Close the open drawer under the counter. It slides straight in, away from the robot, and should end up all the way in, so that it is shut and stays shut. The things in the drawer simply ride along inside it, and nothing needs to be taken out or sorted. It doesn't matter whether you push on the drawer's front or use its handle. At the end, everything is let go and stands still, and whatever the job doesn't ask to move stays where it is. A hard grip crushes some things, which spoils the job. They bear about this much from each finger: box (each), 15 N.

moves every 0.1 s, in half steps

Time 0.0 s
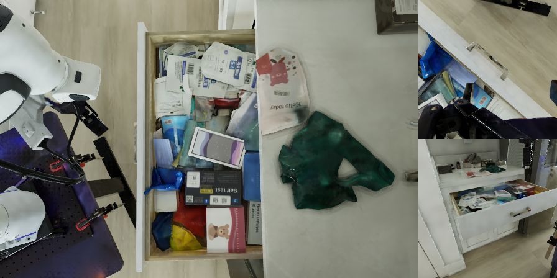C584 R428670282501598481432514572087e346559217

R490526493502508499500
R481552487504516498500
R475600483507532497500
R471636480512544497500
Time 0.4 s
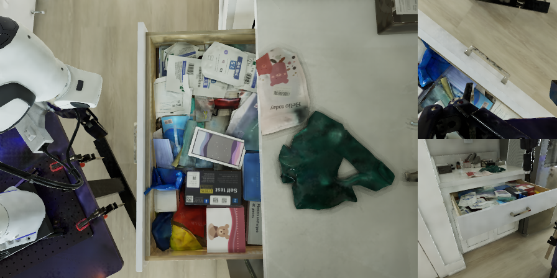C584 R426675281501598482436514575087e347559217

R473664479514550496500
R478674479514554496500
R483678481514556498500
R489678485514556498500
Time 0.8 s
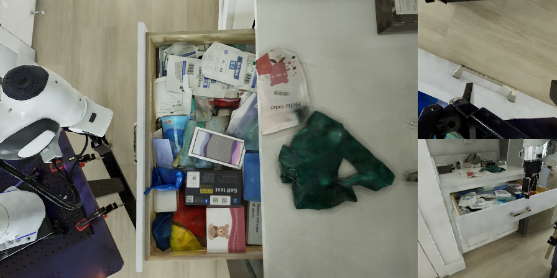C584 R422702277499599490459509591087e357560223

R500678489514556496500
R509680490514556496500
R521672493512552497500
R532664493513550499500
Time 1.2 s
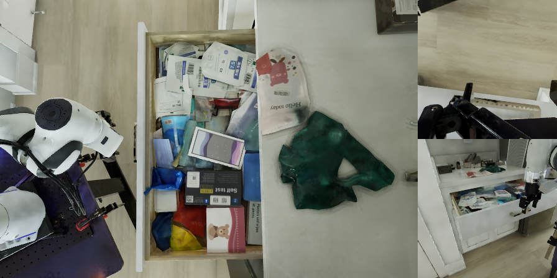C584 R423726275500600497485503599087e378566232

R549630496509534500500
R564600502504522500500
R570560511502510499500
R574530513500504496500
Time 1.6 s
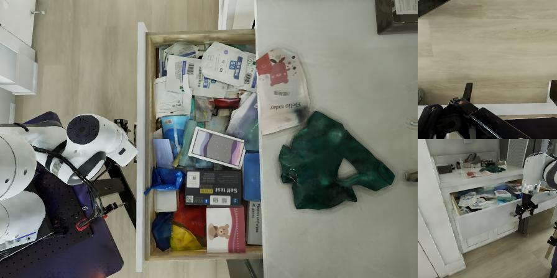C584 R430740273499600500497500600087e394575239

R578510514501502493500
R584500507500500489500
R500500500500500500500
R500500500
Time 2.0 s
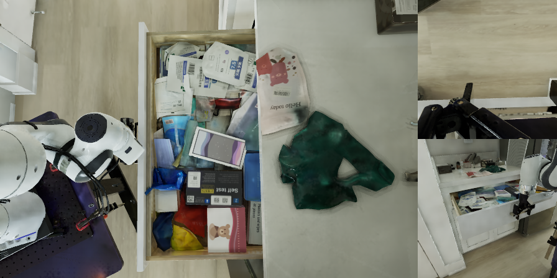C584 R433742274499600500497500600087e397577240

R496500500
R496500500
R504500500
R511498500
R529498500
R546496501501500497500
R575494502500500491500
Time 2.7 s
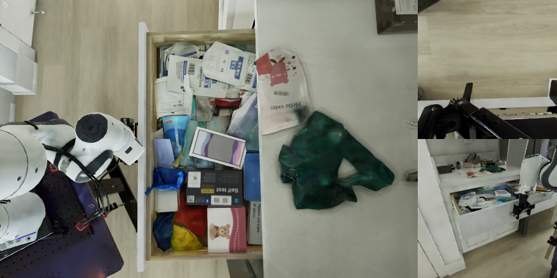C584 R433742274499600500498500600087e397577240

R605494504500500485500
R642492505499498478500
R673490505499498474500
R700488508502498471500
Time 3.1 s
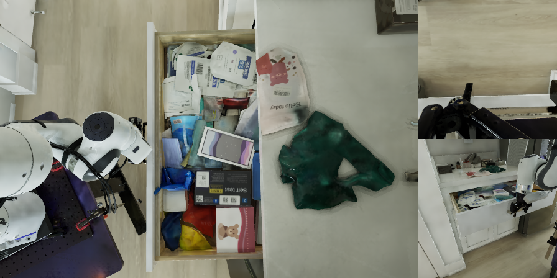C584 R440742274503600499498501600087e397579242

R718486509503498468500
R729486508503498466500
R731484508502498464500
R726482507502498464500
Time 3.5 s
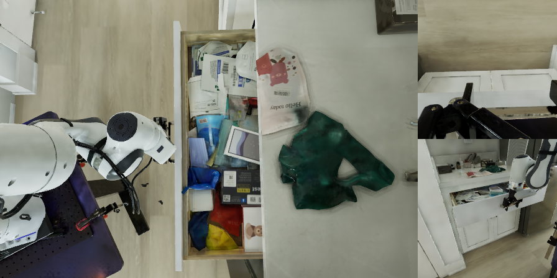C584 R466741275515599500498501600087e403584245

R720482508503498466500
R711482508501498467500
R705484508502498469500
R700486508500498470500
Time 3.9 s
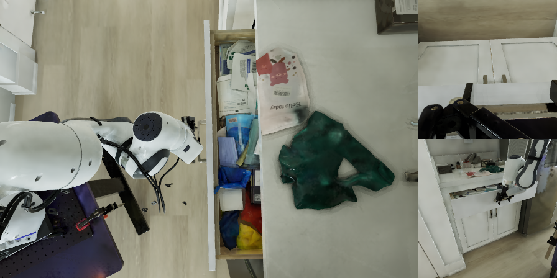C584 R490740276527596500499501600087e409592247

R698486509500496470500
R694486508502496469500
R692486509502496469500
R681486508502496471500
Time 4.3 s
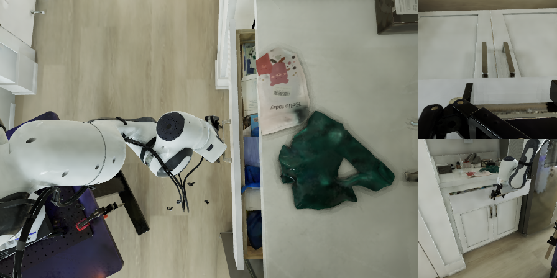C584 R509740276536593500498501600087e414600249

R670484508501498473500
R648484509502498479500
R630484508502498484500
R606484508500498491500
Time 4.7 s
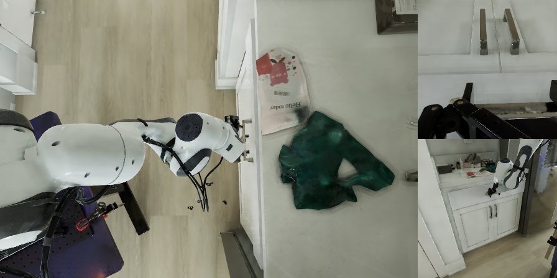C584 R528739277545589500498501600087e420609248

R588484507499498494500
R579482507
R580478504501498493500
R576472504501498493500
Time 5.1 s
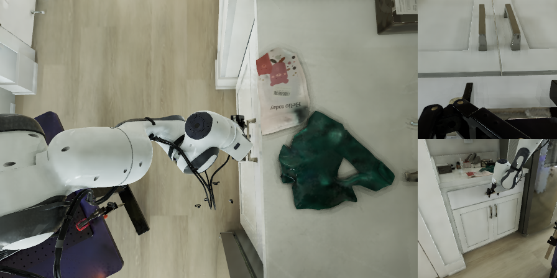C584 R532742277543590500498501600087e422613247

R571468502502498490500
R568464501502498490500
R567462499501498488500
R565460500501498488500
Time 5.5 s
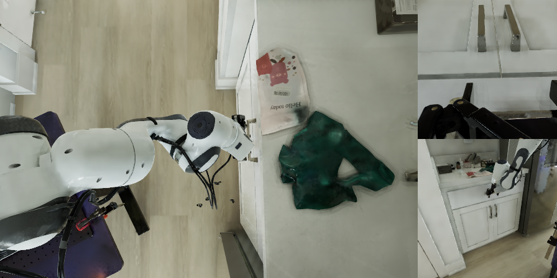C584 R532742278542591500498501600087e422614247

R565460500501498488500
R565460498501498488500
R565460498501498488500
R536460497501498488500
R505460498501498488500
R476460495501498488500
R470460496502498490500
R442452493501500497500
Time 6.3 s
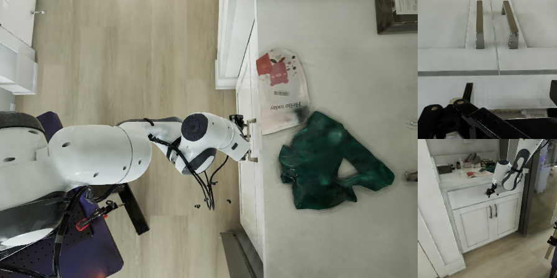C584 R531741278547589502496500600087e421612249

R422450491500502504500
R411450487500504509500
R413452486500504509500
R428458486499504507500
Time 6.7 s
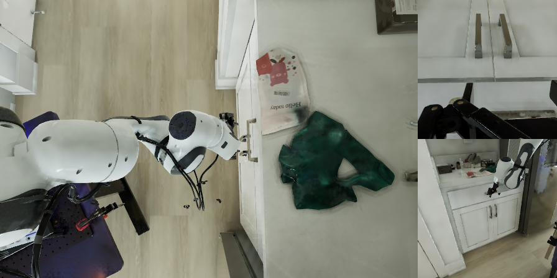C584 R523737279544590502495500600087e417606250

R425450483500504509500
R418440484499504512500
R432446484499504512500
R446456487498504510500
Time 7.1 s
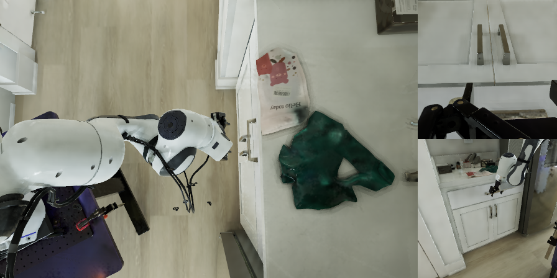C584 R515732278541591502496500600087e413598248

R463470490499502507500
R474482490
R478488490
R483490492
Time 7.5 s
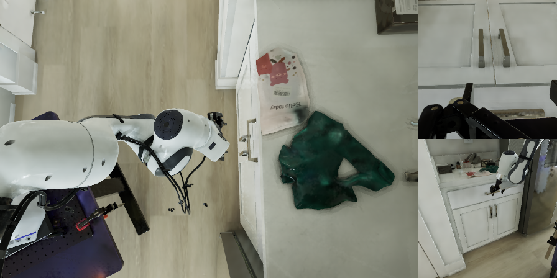C584 R512730277540592501497500600087e411595247

R486488493
R491488495
R497490497
R499496498
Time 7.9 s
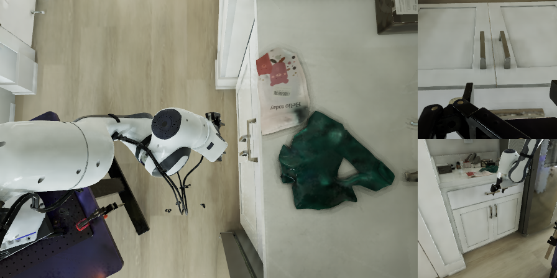C584 R510729277539592501498500600087e410593247

hold
R502504499
R504504498
R504504500
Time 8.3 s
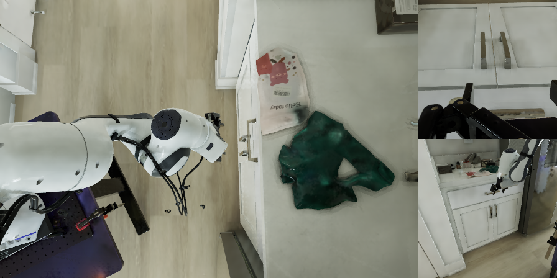C584 R510728276538592501497500600087e410592246

R505504502
R503504503
R503504503
R503502503
R505502502
R505502502
R505502502
R505502502
R505502502
R505502502
R505502502
R503502501
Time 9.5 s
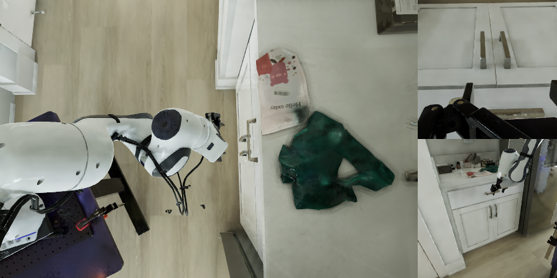C584 R510728276538592501497500600087e410593246

hold
hold
hold
hold
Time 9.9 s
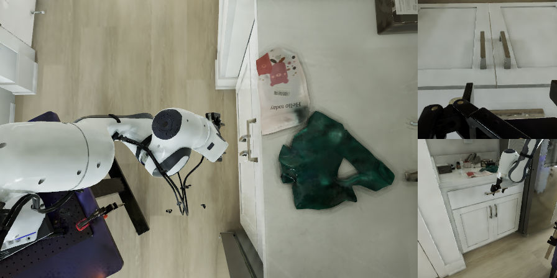C584 R511729277539592501497500600087e410593247

hold
hold
hold
hold
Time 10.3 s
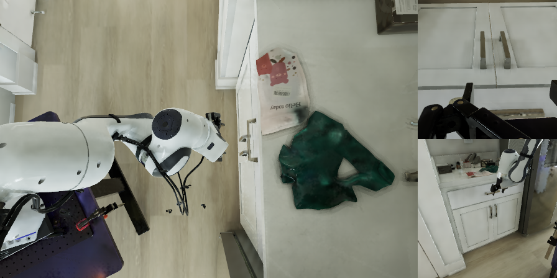C584 R511729277539592501497500600087e410593247

hold
hold
hold
hold
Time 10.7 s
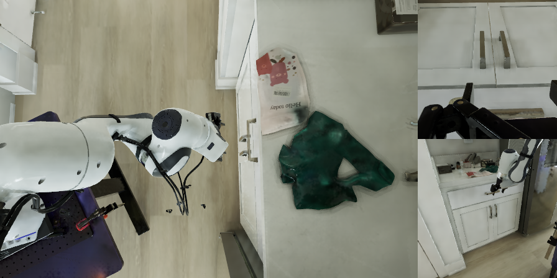C584 R511729277539592501497500600087e410593247

done
